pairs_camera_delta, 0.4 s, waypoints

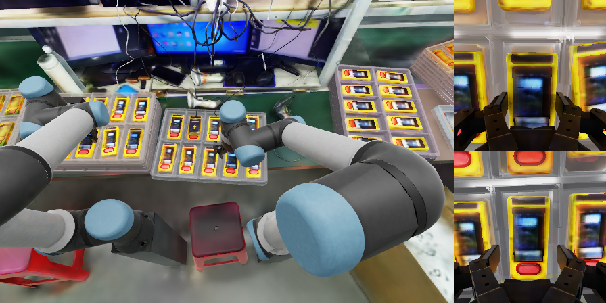R 18 20 955, 1 48 88, 99 9 -6, 68. L -554 -48 945, 0 47 88, 100 0 0, 55. Camera 925, 0 -48 -88

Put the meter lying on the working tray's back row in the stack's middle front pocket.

R: position x=+0 y=+0 z=+0 rotation rx=-0.1 ry=-0.1 rz=+0.0 grip=-1 | L: position x=+1 y=+5 z=+5 rotation rx=-0.3 ry=+0.4 rz=+0.2 grip=+14
